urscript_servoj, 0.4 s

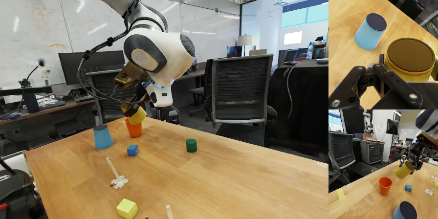R joints -2 28 -8 -106 55 100 9, 569 106 164, -16 81 -57, 77 46 43, 65. Camera 289 -464 331, 60 75 -29, 76 -64 -10
servoj([-0.0382, 0.4959, -0.1347, -1.8552, 0.9531, 1.7428, 0.1626])
rq_move(69)

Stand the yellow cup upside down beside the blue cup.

servoj([-0.0410, 0.6559, -0.1210, -1.8827, 1.0324, 1.6808, 0.5018])
rq_move(184)
